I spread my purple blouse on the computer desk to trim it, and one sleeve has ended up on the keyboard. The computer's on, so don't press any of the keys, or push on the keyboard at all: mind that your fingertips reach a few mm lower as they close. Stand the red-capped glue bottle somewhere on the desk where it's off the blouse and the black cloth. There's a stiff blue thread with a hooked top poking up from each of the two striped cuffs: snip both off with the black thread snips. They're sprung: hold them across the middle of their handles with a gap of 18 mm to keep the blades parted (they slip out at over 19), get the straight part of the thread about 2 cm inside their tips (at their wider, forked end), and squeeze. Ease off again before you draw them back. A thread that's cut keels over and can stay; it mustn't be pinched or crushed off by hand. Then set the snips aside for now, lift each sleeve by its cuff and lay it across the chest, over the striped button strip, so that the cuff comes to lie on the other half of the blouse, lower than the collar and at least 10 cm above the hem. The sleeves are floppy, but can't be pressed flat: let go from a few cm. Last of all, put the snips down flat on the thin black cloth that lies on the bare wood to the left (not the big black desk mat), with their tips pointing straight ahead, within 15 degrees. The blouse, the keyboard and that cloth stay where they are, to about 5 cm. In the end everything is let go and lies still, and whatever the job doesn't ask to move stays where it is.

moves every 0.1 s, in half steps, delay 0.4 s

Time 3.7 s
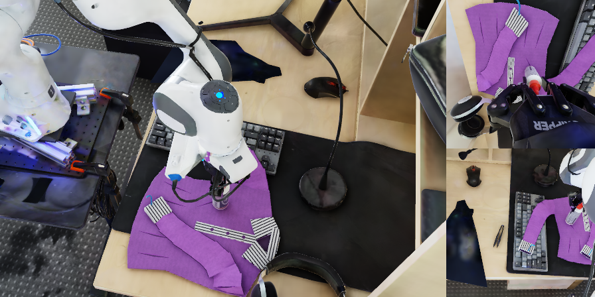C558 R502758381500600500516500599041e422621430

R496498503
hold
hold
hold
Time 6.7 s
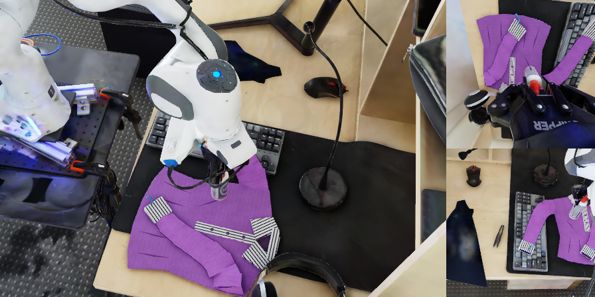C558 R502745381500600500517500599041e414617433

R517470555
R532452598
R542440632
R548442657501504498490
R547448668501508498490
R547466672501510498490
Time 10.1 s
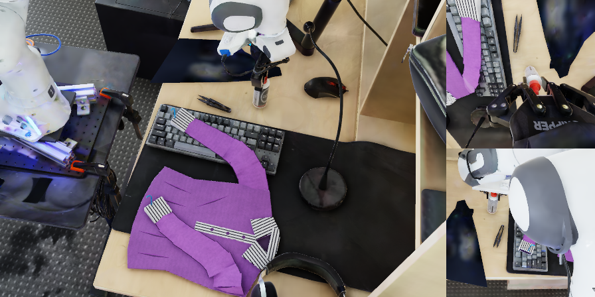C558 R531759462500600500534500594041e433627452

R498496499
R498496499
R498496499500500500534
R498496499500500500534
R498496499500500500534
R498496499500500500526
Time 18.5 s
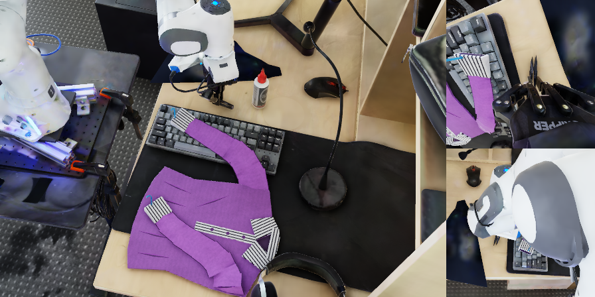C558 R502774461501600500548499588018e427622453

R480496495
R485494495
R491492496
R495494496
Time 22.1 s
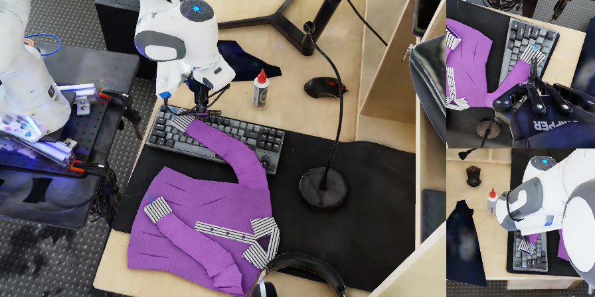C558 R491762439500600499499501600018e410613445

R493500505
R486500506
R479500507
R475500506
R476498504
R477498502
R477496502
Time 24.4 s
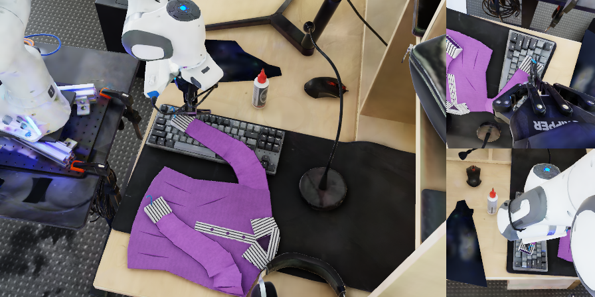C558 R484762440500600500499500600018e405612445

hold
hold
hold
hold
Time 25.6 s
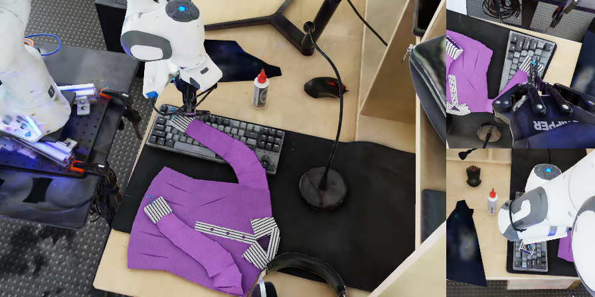C558 R484762440500600500500500600020e405612445

hold
hold
hold
R502500501500500500493
R502500501500500500493
R502500501500500500495
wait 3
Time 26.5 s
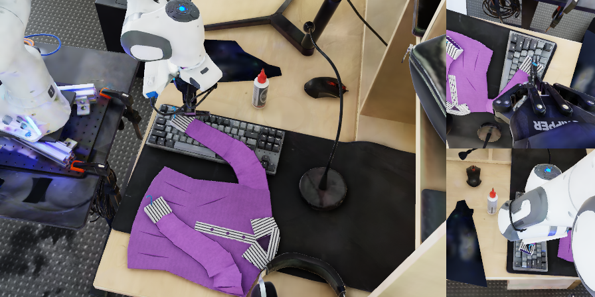C558 R484762440500600500500500600016e405612445

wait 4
R500498500500500500514
hold
hold
R500500500500500500492
R498500499500500500488
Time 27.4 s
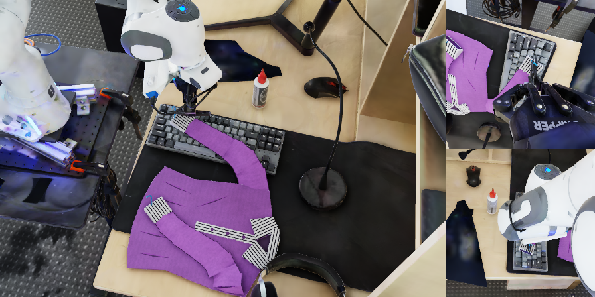C558 R484762440500600500499500600016e405612445

R498500499500500500490
hold
hold
hold
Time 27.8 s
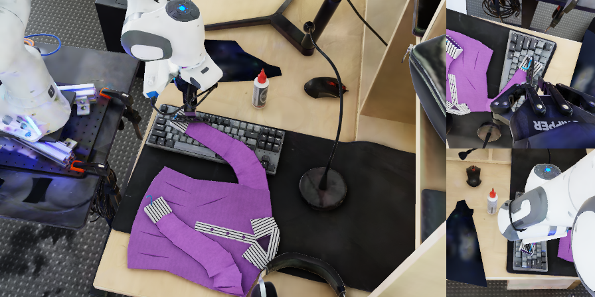C558 R484762440500600500499500600018e405612445

hold
hold
hold
hold
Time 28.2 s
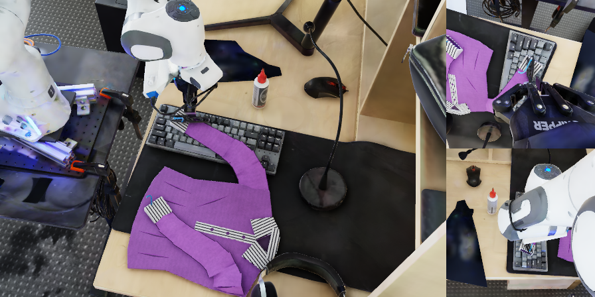C558 R484762440500600500500500600017e405612445

hold
hold
hold
hold
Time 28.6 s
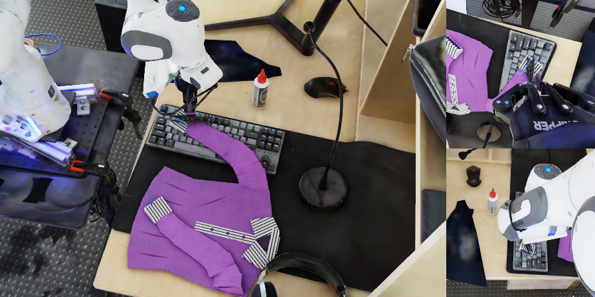C558 R484762440500600500500500600017e404612445

R497506496512496508511
R496510494522492513511
R495516491529490519509
R502520487528490520500
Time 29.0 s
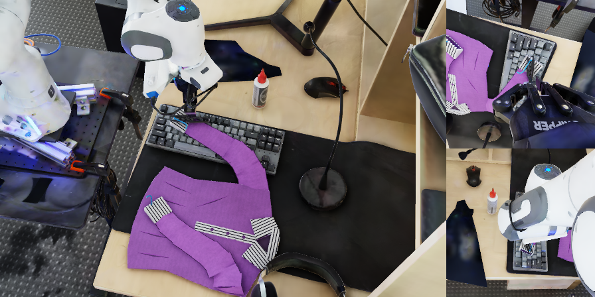C558 R484762440501600500500500600017e405612444

R508522488519494516500
R512528495512496512500
R509532500509496509500
R507528504505498507500
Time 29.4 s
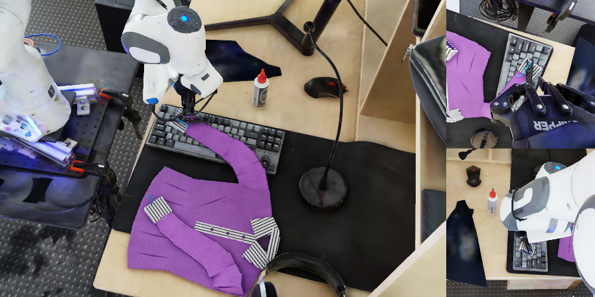C558 R482762439495599511496489599029e406612444

R505528504505498507500
R506528505504500506500
R507524504
R509522504
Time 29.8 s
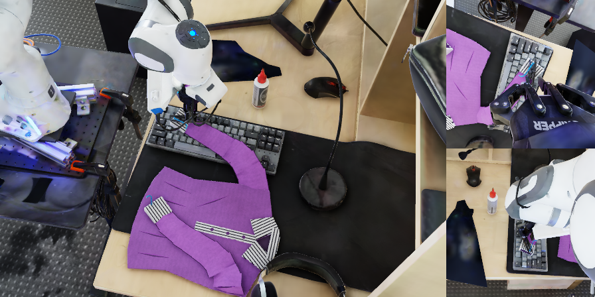C558 R482764438492599515495485599029e409613443

R510518503
R512514503
R512514503
R510514503
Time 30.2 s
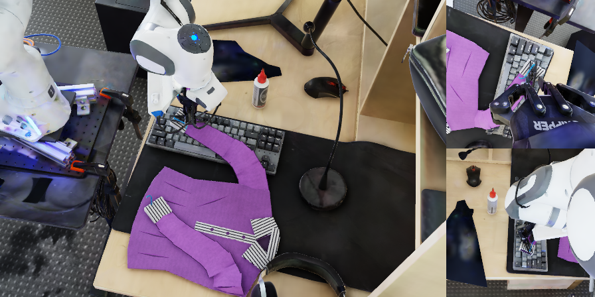C558 R481766439491598516495484599029e411614443

R509512504
R505510503
R502506501
hold
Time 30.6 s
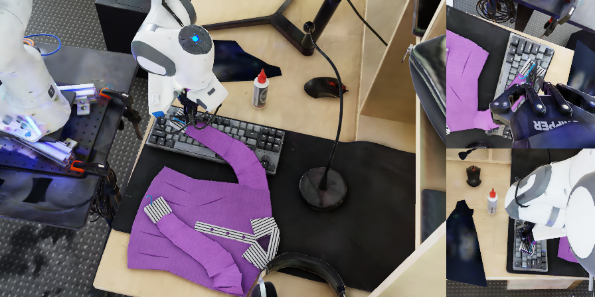C558 R482766439490598516495484599029e412614443

hold
R497494501
R497494501
R497494501
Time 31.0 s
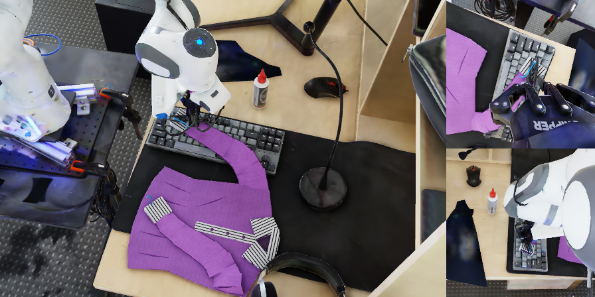C558 R483768439489598516495483598029e414615443

R497496501
R497496501
R497496501
R497496501
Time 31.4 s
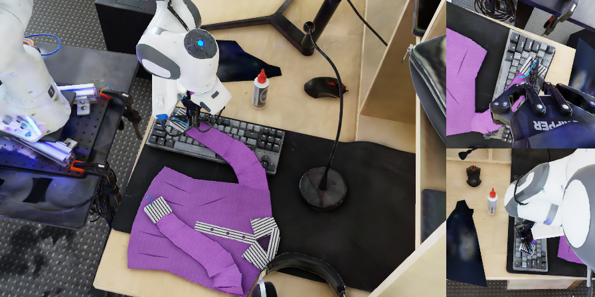C558 R483768439489598517495483598029e415615442

R497494501500500500490
R497494501500500500490
R497496501500500500492
hold
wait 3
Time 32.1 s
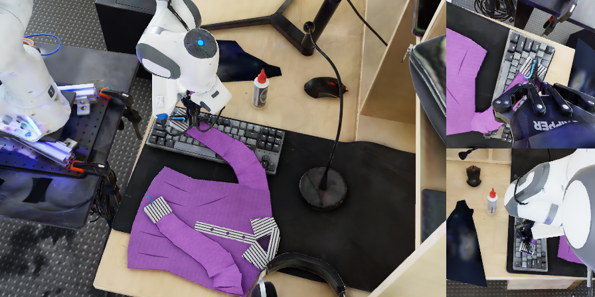C558 R483768439489598517495482598019e414615442

hold
R504496500
R512492499
R524490501
R535490502
R546486502
R552484503
R552474503
R548466501
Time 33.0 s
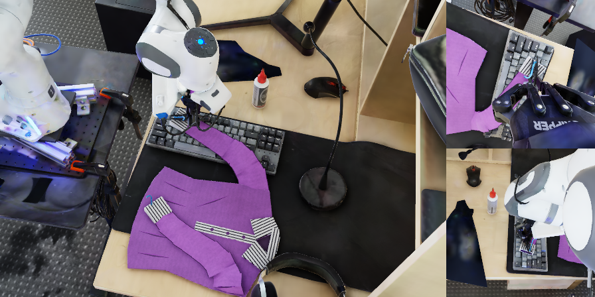C558 R484767439489598517495482598019e414615442

R538476501
R525486499
R514496498
R508502497
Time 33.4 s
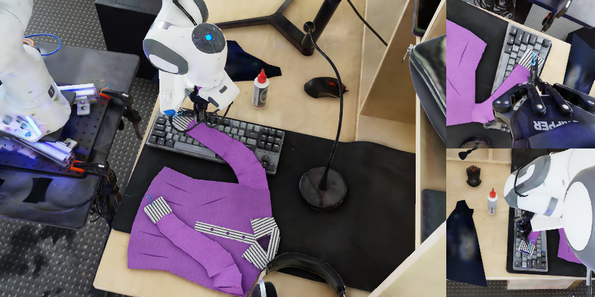C558 R490762440490598519495481598019e414615442

R508502497
R508502497
R508502497
R508504497
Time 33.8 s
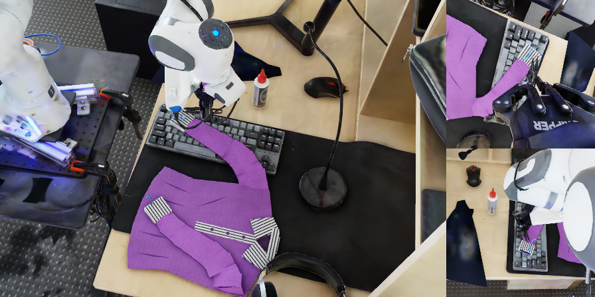C558 R492760440490598519495481598019e413615443

R505506498
R504506497
R502508496
R502506496
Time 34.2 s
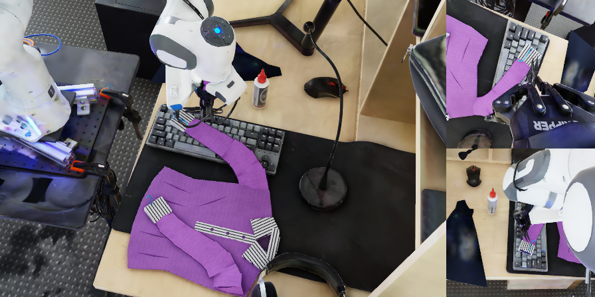C558 R492760440489598517495482598019e414615443

R502504496
hold
hold
hold
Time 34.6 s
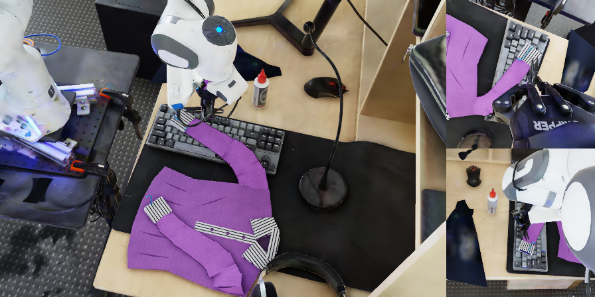C558 R493760440489598517496483598019e414615443

hold
hold
R494498466498504499500
R491498433498508499500
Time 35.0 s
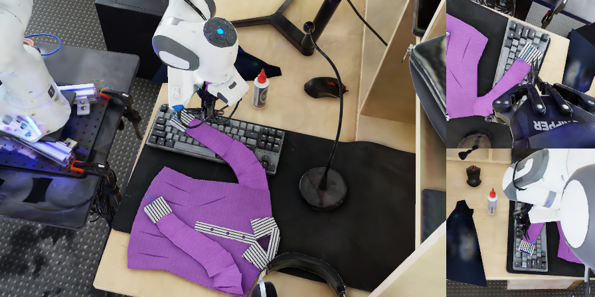C558 R493761440489598517496483598019e415616442

R482496387498514499500
R477496355498518499500
R474502336500520500500
R472506330500520500500
R475518334502520501500
R476530339502520501500
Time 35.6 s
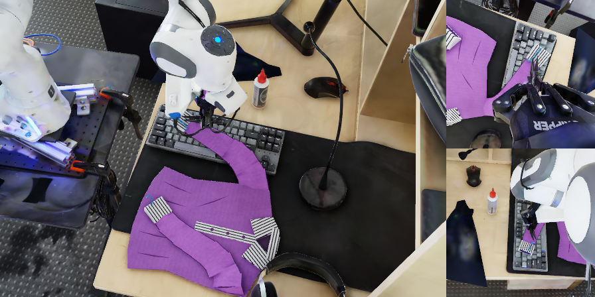C558 R491761427490598516502484599019e415616440

R477540342502520501500
R481546344503522499500
R478554367503518499500
R476560390505516498500
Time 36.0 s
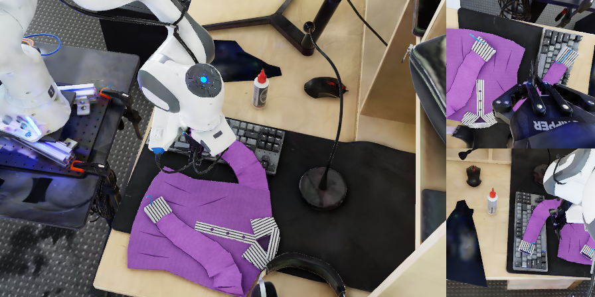C558 R486761401492598516514485598019e416617433

R477560433505510498500
R479558465504506495500
R493542488503502495500
R504526497501500494500
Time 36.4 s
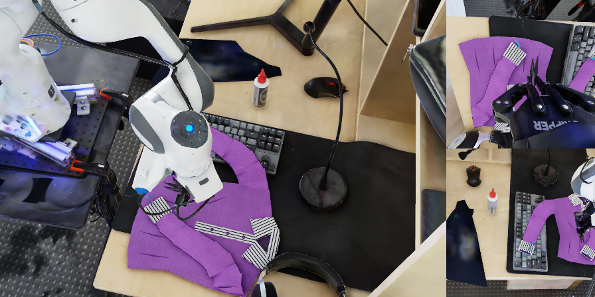C558 R481767378492598516525487596019e421622426

R509512500501500494500
R513506500500500491500
R513504500500500491500
R513504502502500492500
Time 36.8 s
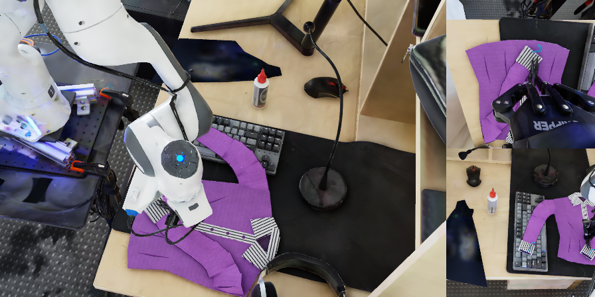C558 R477774374490598518527486595019e424625422

R508506502501502494500
R504506502
R500504500
R497502501
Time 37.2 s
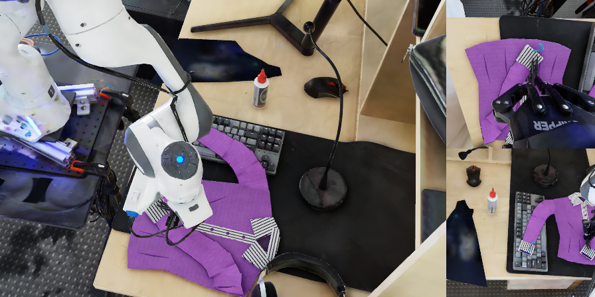C558 R478774374492598517526485595019e425625422

R496500503
R496500503
R496500503
R498498504
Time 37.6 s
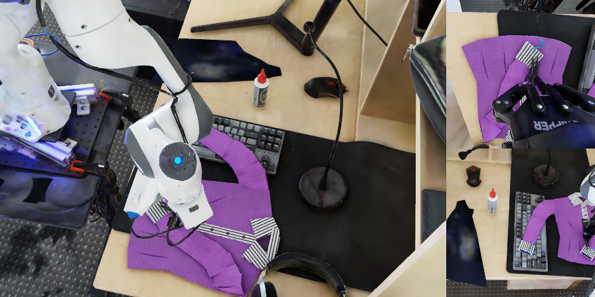C558 R479775374494598518527485595019e425626422

hold
hold
hold
hold
